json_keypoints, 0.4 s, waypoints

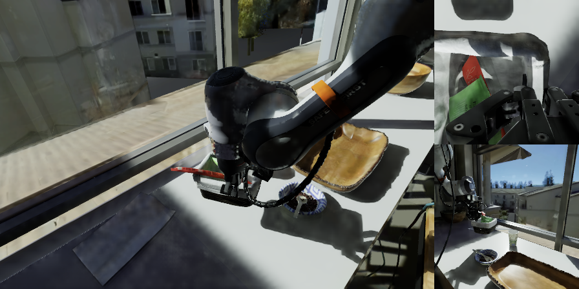R 577 148 177, 5 -14 -99, -25 96 -15, 11. Camera 317 548 661, 51 -65 -56, -81 -58 -6
{"arm": {"points": [571.4, 165.5, 295.2, 581.3, 133.6, 179.0, 573.6, 163.1, 174.3]}}

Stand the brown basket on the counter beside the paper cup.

{"arm": {"points": [591.5, 191.2, 228.4, 597.4, 166.6, 110.7, 592.5, 186.3, 108.1]}}
